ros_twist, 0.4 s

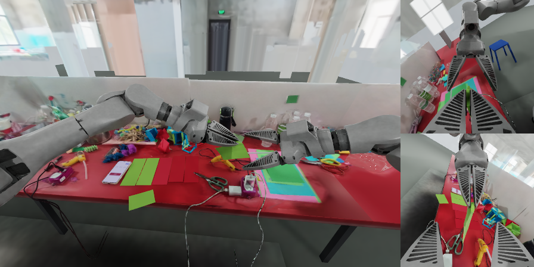R 509 -134 276, 43 79 -44, 85 -20 48, 119. L 514 -87 311, 5 -89 -45, -85 20 -48, 8. Base. Camera 43 26 612, 87 1 -50, 0 -100 -1

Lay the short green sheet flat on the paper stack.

right_twist: {linear: {x: 0.005, y: -0.003, z: 0.001}, angular: {x: -0.01, y: -0.01, z: -0.01}}
right_gripper: {position: 0.119}
left_twist: {linear: {x: 0.000, y: 0.000, z: 0.000}, angular: {x: 0.00, y: 0.00, z: 0.00}}
left_gripper: {position: 0.000}
cmd_vel: {linear: {x: 0.000, y: 0.000}, angular: {z: 0.000}}
